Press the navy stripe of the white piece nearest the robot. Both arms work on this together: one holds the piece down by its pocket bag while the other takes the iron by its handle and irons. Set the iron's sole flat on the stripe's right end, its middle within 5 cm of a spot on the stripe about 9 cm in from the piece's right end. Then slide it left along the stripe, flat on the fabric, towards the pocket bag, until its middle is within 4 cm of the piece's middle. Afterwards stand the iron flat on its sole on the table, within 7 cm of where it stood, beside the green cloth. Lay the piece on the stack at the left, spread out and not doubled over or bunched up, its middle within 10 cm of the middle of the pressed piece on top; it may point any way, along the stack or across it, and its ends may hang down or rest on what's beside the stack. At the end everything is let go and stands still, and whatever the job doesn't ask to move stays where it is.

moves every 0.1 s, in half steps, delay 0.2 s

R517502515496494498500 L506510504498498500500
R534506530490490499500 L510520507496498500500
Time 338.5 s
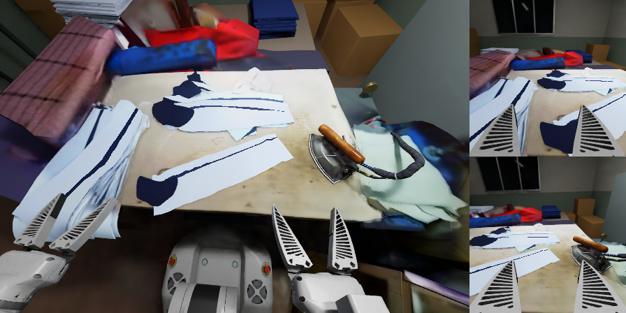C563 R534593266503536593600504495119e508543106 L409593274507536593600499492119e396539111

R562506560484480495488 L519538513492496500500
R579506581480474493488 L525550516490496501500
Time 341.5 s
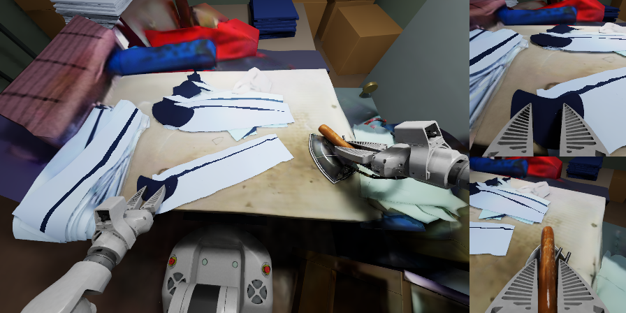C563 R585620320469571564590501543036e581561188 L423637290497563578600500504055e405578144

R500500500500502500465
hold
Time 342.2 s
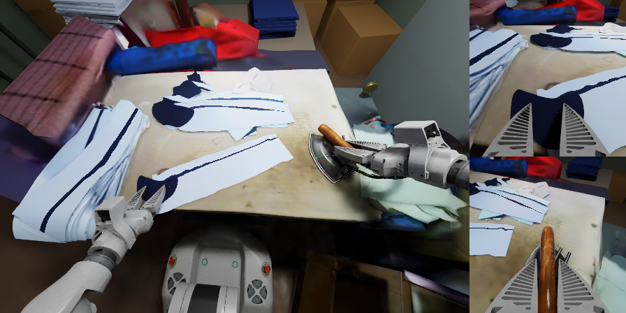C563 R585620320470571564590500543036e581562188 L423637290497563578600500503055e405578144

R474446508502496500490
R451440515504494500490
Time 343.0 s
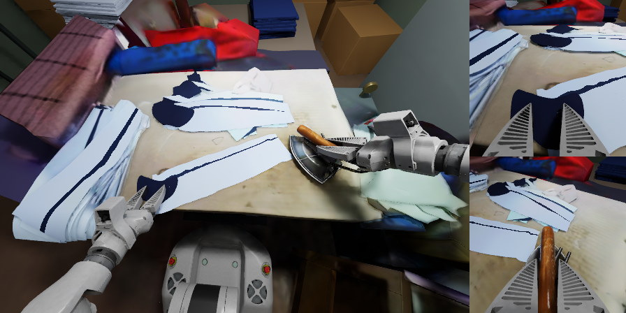C563 R564617319454572552578504563036e582559195 L423637290497563578600500503055e405578144

R359460545510452507490
R354458543511452509490
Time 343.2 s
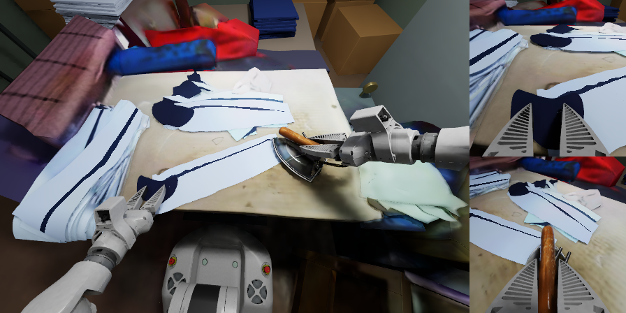C563 R551617321445571543566505575036e579559202 L423637290497563578600500503055e405578144

R384460537508454507490e460476599
R414462531508458507490e462464595
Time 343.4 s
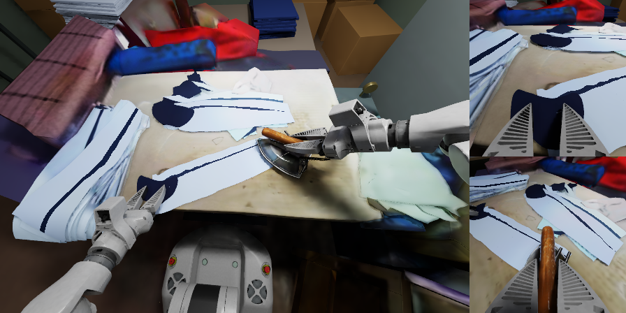C563 R538617323437570534553506585036e575560211 L423637290497563578600500503055e405578144

R444462534510476505490
R442472534510490503490
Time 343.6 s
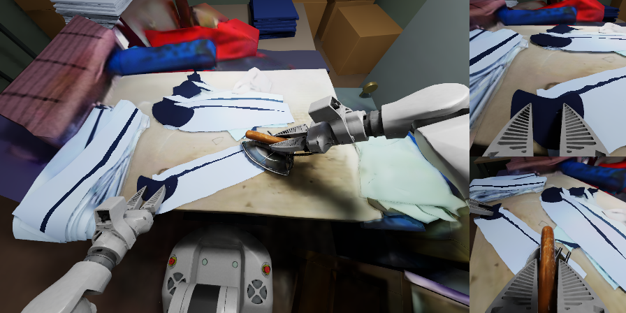C563 R527618324431568523538507592036e570558220 L423637290497563578600500503055e405578144

R457504513504496502490
R476518505e500496504
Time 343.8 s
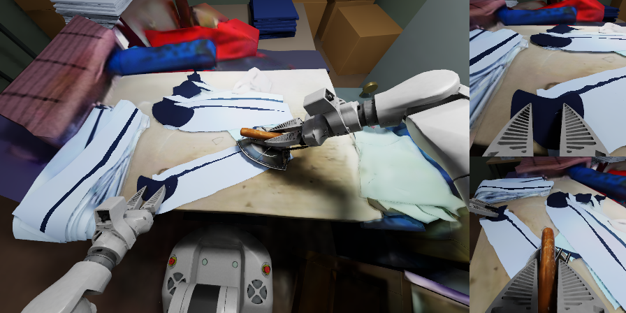C563 R523615327429567521533505594036e568557225 L423637290497563578600500503055e405578144

R490516503e508490501
R498500506
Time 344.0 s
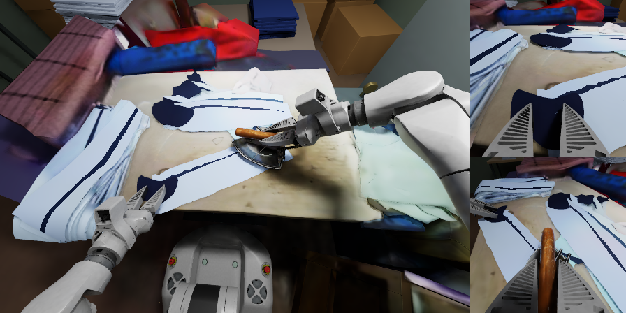C563 R519618328429567521532505594036e567557226 L423637290497563578600500503055e405578144

R502498508
R500496508
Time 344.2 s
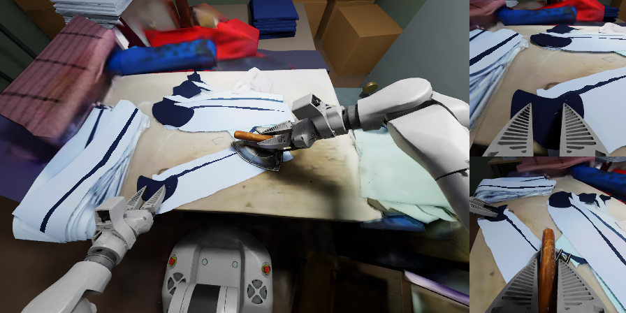C563 R518619327428566521532505595036e567557226 L423637290497563578600500503055e405578144

R498496504
R498496504
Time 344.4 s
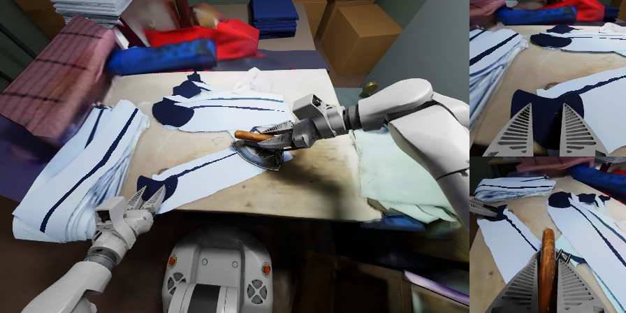C563 R519619328428566521532505595036e567556226 L423637290497563578600500503055e405578144

R498496504
R498496504
R498496504
R498496502
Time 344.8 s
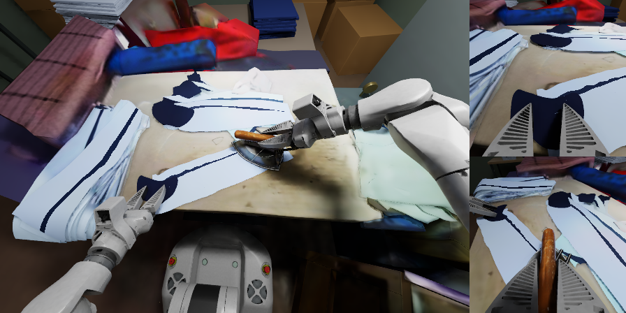C563 R519620328428566521532505595036e567556226 L423637290497563578600500503055e405578144

R498496502
hold
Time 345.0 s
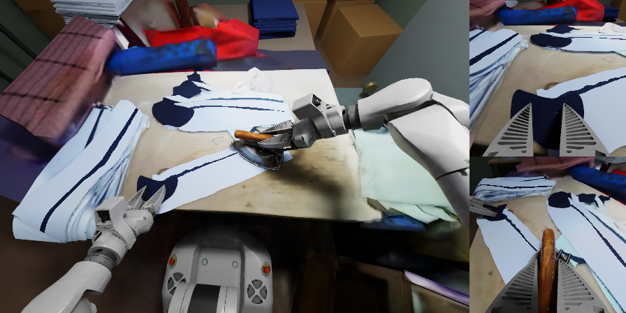C563 R519619328428566521532504595036e567556226 L423637290497563578600500503055e405578144

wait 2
R488496495
R475496490
R463500480
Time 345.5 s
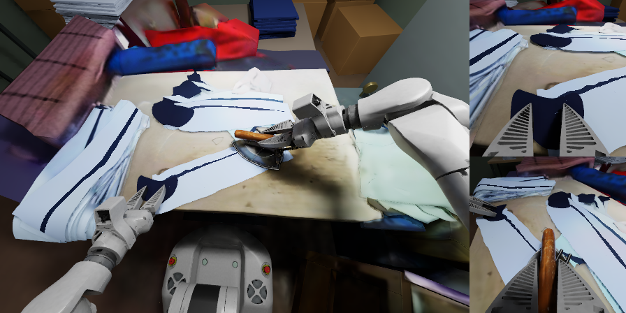C563 R518619328428566522532504595036e568556226 L423637290497563578600500503055e405578144

R459500479
R456500477498498504490e519496483
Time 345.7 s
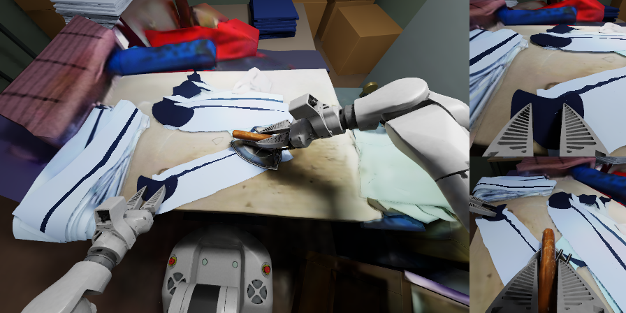C563 R516619328429567522532503595036e568557224 L423637290497563578600500503055e405578144

R458500477e519492485
R463498478
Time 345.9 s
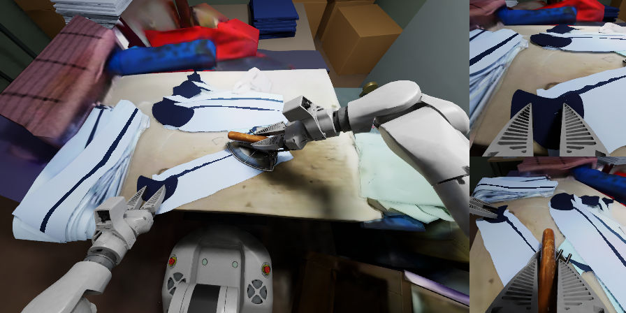C563 R511619326428566522532503595036e570557223 L423637290497563578600500503055e405578144

R461498478
R454500475
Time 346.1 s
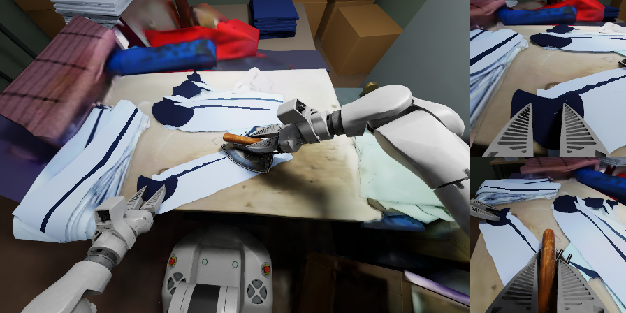C563 R508619324428566521531503595036e571557221 L423637290497563578600500503055e405578144

R456500475
R456500475
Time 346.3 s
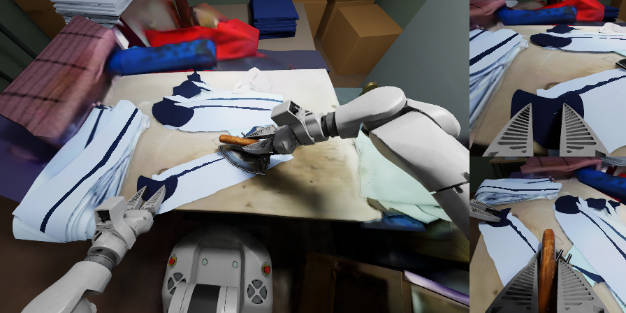C563 R504619323428566521531503595036e572557220 L423637290497563578600500503055e405578144

R454500473
R446500467
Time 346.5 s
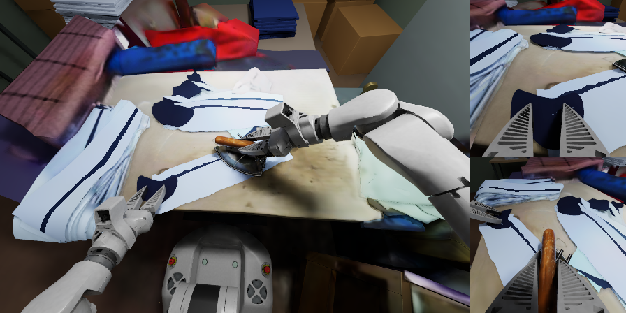C563 R501619322428566522531502595036e572557219 L423637290497563578600500504055e405578144

R454500475498498500490
R456498477
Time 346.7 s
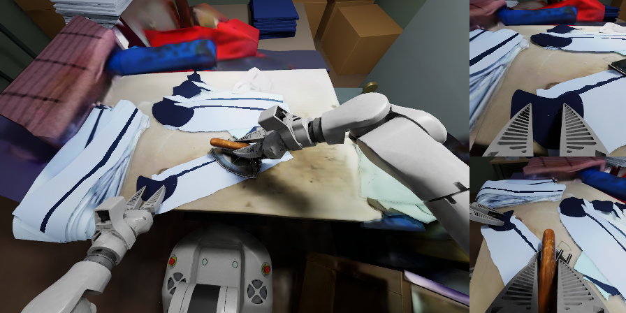C563 R496619319428566522531503595036e573558218 L423637290497563578600500504055e405578144

R452498475
R448498471
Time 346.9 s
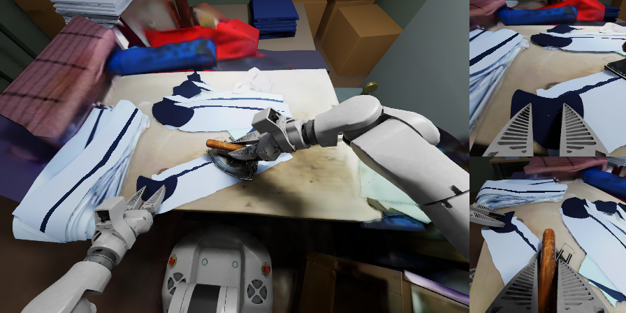C563 R493619318429567522531502595036e573558217 L423637290497563578600500504055e405578144

R444498469496496504490
R444498467496496504490
